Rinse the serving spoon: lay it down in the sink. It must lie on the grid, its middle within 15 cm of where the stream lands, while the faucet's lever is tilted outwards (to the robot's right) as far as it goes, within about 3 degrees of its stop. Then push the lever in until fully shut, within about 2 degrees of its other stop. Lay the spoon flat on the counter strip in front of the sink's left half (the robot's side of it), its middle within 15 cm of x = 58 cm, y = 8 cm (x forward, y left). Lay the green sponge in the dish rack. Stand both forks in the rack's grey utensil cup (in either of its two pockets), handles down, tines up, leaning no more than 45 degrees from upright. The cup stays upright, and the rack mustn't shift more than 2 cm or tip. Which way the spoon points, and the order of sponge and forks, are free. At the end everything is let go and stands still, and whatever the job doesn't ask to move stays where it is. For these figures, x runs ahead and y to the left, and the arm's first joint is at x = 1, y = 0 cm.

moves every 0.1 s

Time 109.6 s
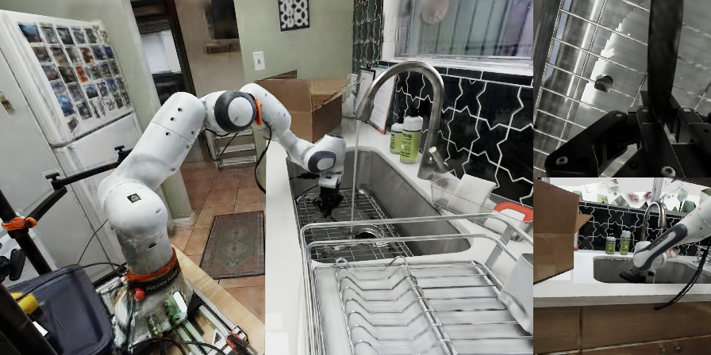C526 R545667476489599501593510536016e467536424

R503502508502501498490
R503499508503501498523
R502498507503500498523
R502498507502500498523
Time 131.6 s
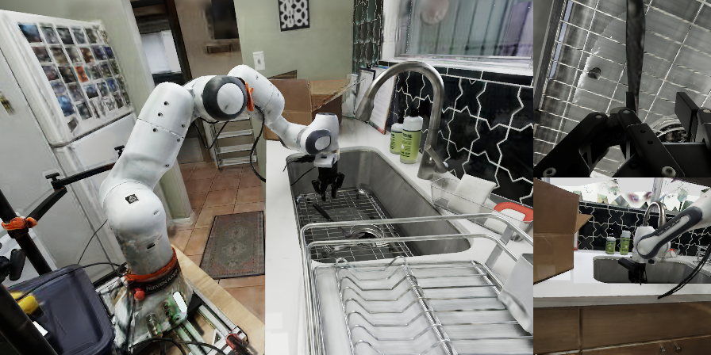C526 R548648480500600500593500536042e463525419

R497498499
R498498499
R498498499
R498498498
R498498498
R497510497
R495521495502500501500
R493536493503499502500
R494547492504499501500
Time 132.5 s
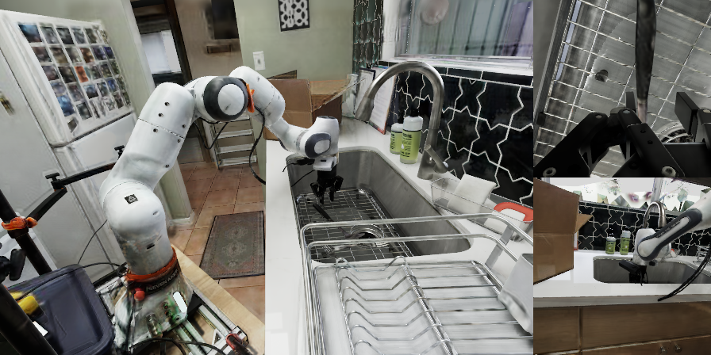C526 R546652478497600501593502536042e464526418

R498548494504499500500
R500545496503499499500
R502536500503500498500
R503529502502500498500
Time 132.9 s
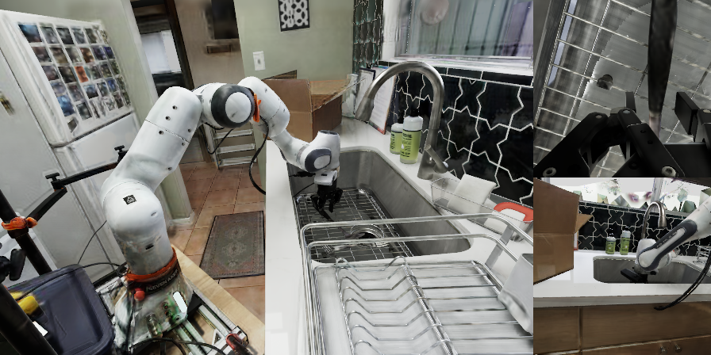C526 R545664476496600504593503537042e467530419

R503522503
R503517504
R504512504
R505509504
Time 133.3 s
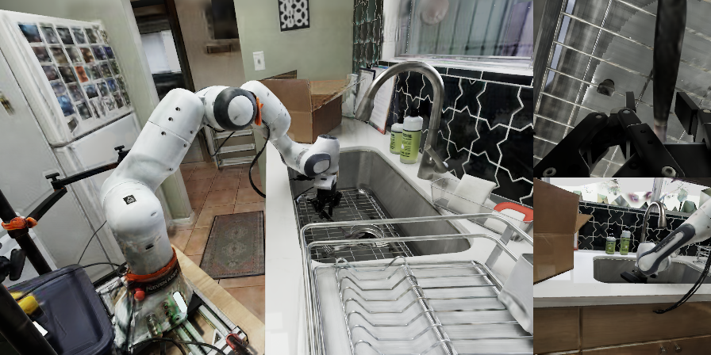C526 R544667476496600504593503537042e468532420

R506507504501500497460
R506507503501500497460
R506507503501500497461
R504507502501500498470
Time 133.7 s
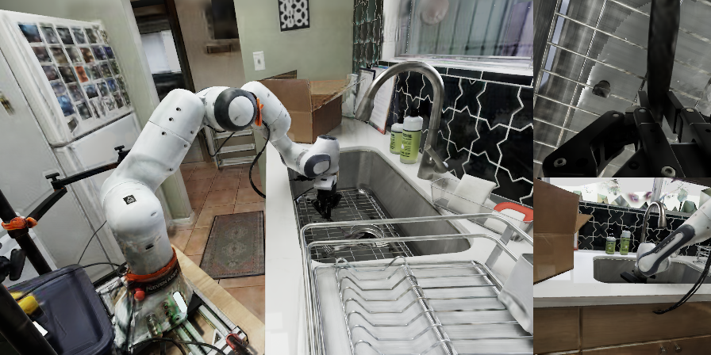C526 R545667477497600505593501537018e468532420

R502506501500500499479
R501505501500500499484
R501505501500500500484
R500505500500500500484
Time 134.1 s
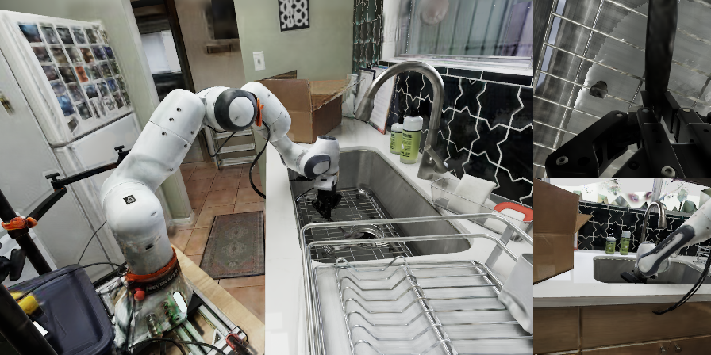C526 R545667477498600505593500537016e468532420

R500505500
R500505500
R500505500
R500505500
R500489500500499500490
R499473500500498500490
R497450500500492500490
R495428500500487500490
R490412498499481501490
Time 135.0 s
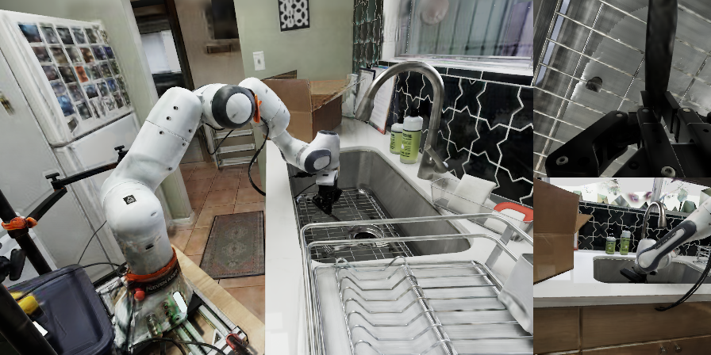C526 R547660479499600506590498544016e466529419

R487426495498485501490
R483428492498483501490
R481436489497479501490
R479438487497475501490
